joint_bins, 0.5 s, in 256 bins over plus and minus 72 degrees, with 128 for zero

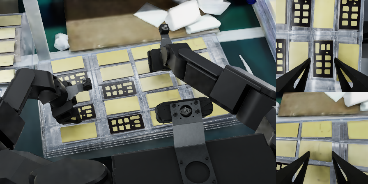R joints -53 10 60 -52 -62 -28 44, 643 -75 38, 54 17 -82, 10 -98 -15, 60. L joints 52 -34 -59 58 34 -63 -37, 499 206 31, 8 -42 -90, -99 -11 -4, 65. Camera -355 150 1170, 62 -10 -78, -16 -99 0

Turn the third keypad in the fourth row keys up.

127 129 128 125 128 126 131 154 128 128 128 128 128 128 128 165
